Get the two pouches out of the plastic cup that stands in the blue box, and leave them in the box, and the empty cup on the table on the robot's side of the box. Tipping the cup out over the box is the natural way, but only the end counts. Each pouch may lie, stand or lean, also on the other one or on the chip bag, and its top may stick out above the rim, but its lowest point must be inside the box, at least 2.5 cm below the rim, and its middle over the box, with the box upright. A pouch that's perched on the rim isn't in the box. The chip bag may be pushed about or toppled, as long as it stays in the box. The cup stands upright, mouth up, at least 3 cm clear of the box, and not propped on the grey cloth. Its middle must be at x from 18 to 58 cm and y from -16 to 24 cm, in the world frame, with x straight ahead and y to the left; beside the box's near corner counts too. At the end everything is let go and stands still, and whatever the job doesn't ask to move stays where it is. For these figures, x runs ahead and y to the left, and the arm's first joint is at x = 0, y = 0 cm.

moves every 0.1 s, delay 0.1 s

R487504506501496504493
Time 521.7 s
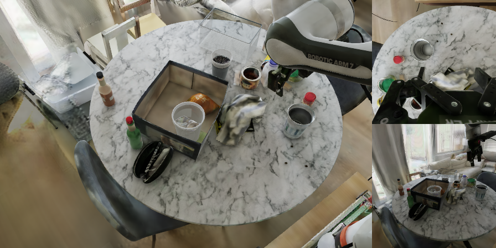C557 R581670393527596494423518439089e622583294

R473508513501493508493
R462512518501490511494
R455516521501488513494
R453516523501487514493
R455514523501487514495
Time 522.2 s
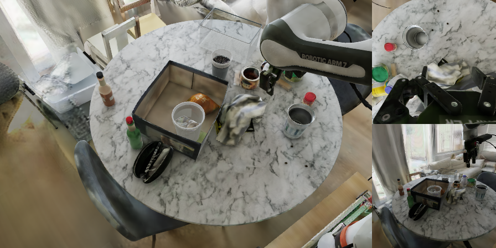C557 R571674397517599499428512432075e620583297

R455513524501487514493
R454513525502486515493
R458511523502487514495
R457513523502486514494
R456513523502485515494
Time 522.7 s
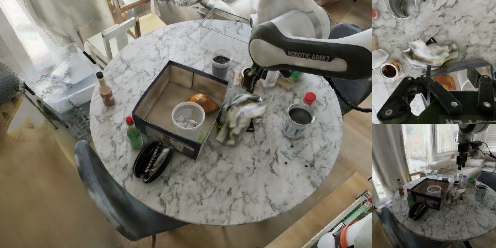C557 R557679403502600502437503422068e617583302

R462511520501488513494
R461513521502487515493
R458514522502485516493
R465510519502488513495
R464512519502487514494
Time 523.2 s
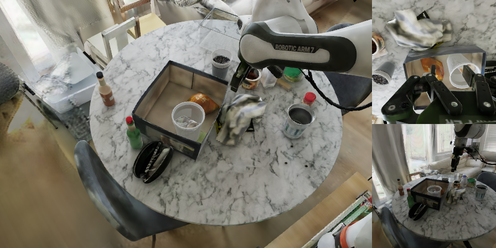C557 R544685408485599502451494413054e613585308

R461513520503485516493
R457515520504483519488
R456518520504482519493
R458519519504482519490
R459519519505481519495
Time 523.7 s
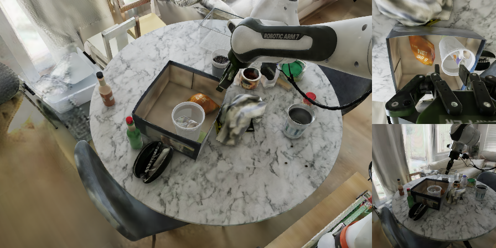C557 R531690411465594499470487405041e609587315

R461519518505481520500
R464518517505482519500
R474512516505487515500
R477510513504488513500
R479508510504489513500
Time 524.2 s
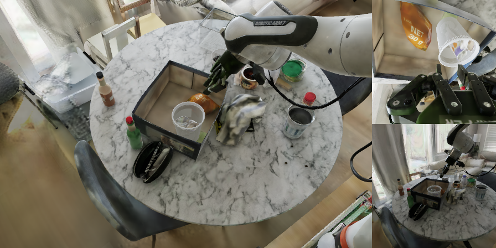C557 R520698414447584492493487401036e604591323

R479506508503489513500
R483504506502491511500
R486503505501492510500
R487502505501492509500
R487502504501492509500
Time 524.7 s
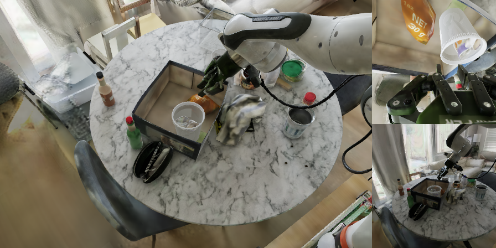C557 R515702415439578489505490401036e602594329

R487502504501492510500
R487503504501492510500
R488502504501493509500
R491500505501495507500
R492497505501497505500
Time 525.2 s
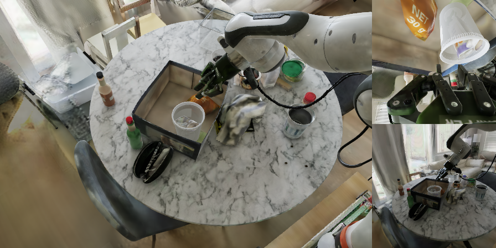C557 R513704414434573484514491401036e601596332

R493495504500498504500
R493494503500498504500
R494495503500499503500
R496496504
R498499503
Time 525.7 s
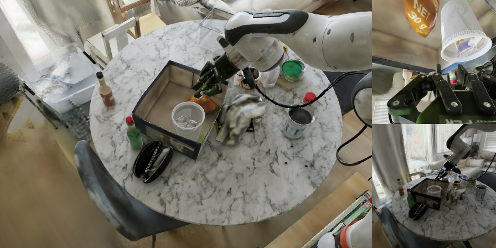C557 R512703415432571483516492402036e601597333

hold
hold
hold
hold
hold
